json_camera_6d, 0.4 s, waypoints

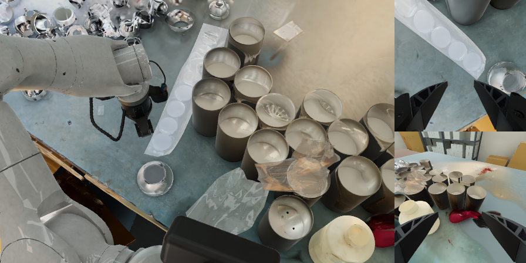R 487 244 708, 0 -48 88, 100 -1 0, 89. L -145 -20 1023, 2 42 91, 33 85 -40, 65. Camera 989, 0 -44 -90
{"right": {"position": [0.487, 0.244, 0.708], "rotation": [-0.008, -0.879, -0.476, 1.000, -0.007, -0.003], "gripper": 0.089}, "left": {"position": [-0.145, -0.020, 1.023], "rotation": [0.943, -0.308, 0.127, 0.332, 0.853, -0.402], "gripper": 0.065}}

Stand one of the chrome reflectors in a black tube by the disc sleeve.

{"right": {"position": [0.487, 0.244, 0.708], "rotation": [-0.008, -0.879, -0.476, 1.000, -0.007, -0.003], "gripper": 0.089}, "left": {"position": [-0.216, -0.114, 1.070], "rotation": [0.708, -0.669, 0.227, 0.704, 0.643, -0.302], "gripper": 0.066}}
